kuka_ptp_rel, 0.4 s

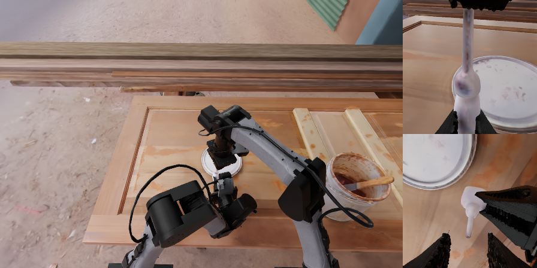R joints 41 125 126 -85 0 106, 331 19 162, 7 7 -100, -91 -41 -9, 33. L joints -61 118 45 39 -75 -32, 323 20 73, 95 26 -16, 26 -96 -1, 12. Camera -85 70 809, 65 1 -76, 2 -100 0

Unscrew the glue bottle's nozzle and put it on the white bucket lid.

R: PTP_REL {A1 0.30, A2 3.13, A3 -0.82, A4 0.53, A5 0.26, A6 0.16}
R: GRIP(32.5)
L: GRIP(0.0)
